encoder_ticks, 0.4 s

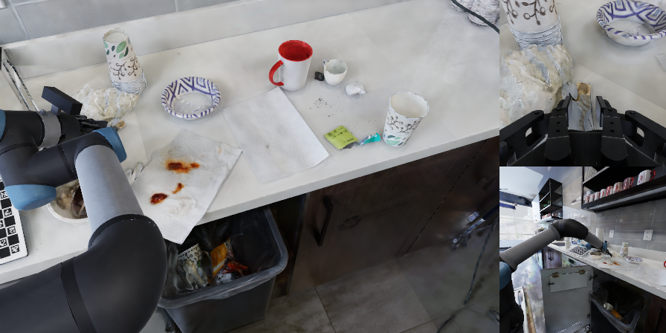R joints -170 -28 50 -139 -133 53, 900 126 29, 45 -62 -65, -81 -59 1, 30. Camera 151 8 759, 57 -19 -80, -31 -95 0
116,1727,2619,465,532,2650,30

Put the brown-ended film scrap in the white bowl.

111,1734,2615,458,533,2646,30
